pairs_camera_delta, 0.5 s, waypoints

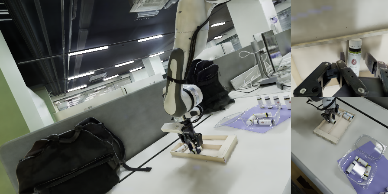R 244 261 708, 38 92 6, -47 13 87, 40. Camera 391, -38 -93 -6

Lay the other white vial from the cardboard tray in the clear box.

position x=+1 y=-1 z=-1 rotation rx=-0.2 ry=+0.2 rz=-0.3 grip=-4
